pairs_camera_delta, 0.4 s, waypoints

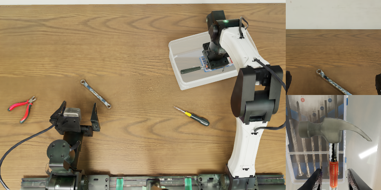R 270 -121 954, 11 30 95, 25 91 -32, 30. L -201 35 772, 7 -89 46, 100 7 -1, 94. Camera 904, 0 -33 -95

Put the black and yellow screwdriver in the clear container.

R: position x=-6 y=-24 z=-75 rotation rx=+7.1 ry=-3.3 rz=-7.7 grip=+1 | L: rotation rx=+0.1 ry=+0.0 rz=+0.0
